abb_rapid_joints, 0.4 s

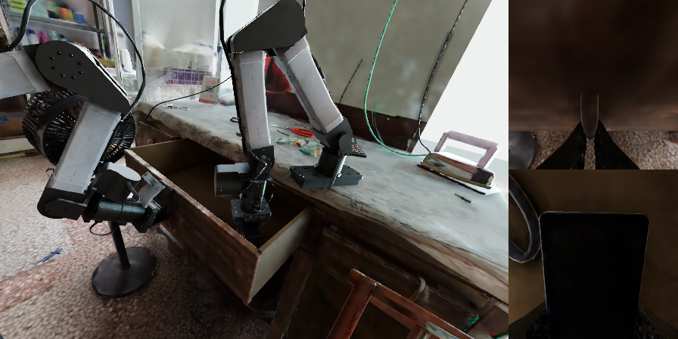R joints 86 135 30 13 7 88, 37 -212 72, 12 -5 -99, -4 -100 5, 49. L joints -78 162 45 82 -16 -10, 125 13 76, 42 -71 -56, -86 -51 0, 9. Camera -391 -21 498, 82 -35 -44, -32 -94 15
T_ROB_R: MoveAbsJ [85.7,135.2,30.3,12.9,6.5,88.1], vmax, fine, tool0;
T_ROB_R: g_MoveTo 49.4;
T_ROB_L: MoveAbsJ [-78.4,162.2,44.8,82.1,-16.1,-10.2], vmax, fine, tool0;
T_ROB_L: g_MoveTo 8.9;

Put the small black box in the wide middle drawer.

T_ROB_R: MoveAbsJ [86.1,138.5,30.0,16.0,10.1,89.7], vmax, fine, tool0;
T_ROB_R: g_MoveTo 7.0;
T_ROB_L: g_MoveTo 0.0;
